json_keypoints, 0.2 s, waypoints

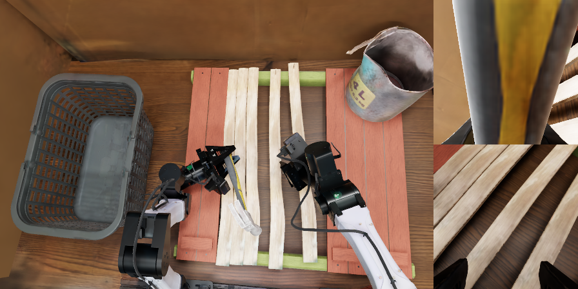R 373 -67 167, 50 40 -77, 61 -80 -2, 53. L 386 93 165, 47 -88 -1, -46 -24 -86, 38. Camera 156 7 1128, 26 13 -96, 4 -99 -13
{"right": {"points": [313.2, -115.7, 258.9, 351.1, -38.2, 167.8, 395.2, -96.2, 166.1]}, "left": {"points": [329.9, 198.9, 165.9, 372.7, 86.1, 140.0, 399.5, 99.8, 189.6]}}

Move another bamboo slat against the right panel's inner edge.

{"right": {"points": [328.9, -116.7, 234.4, 376.6, -58.1, 134.2, 400.6, -127.7, 132.0]}, "left": {"points": [329.6, 198.8, 165.9, 381.6, 90.6, 156.2, 390.8, 95.3, 173.3]}}
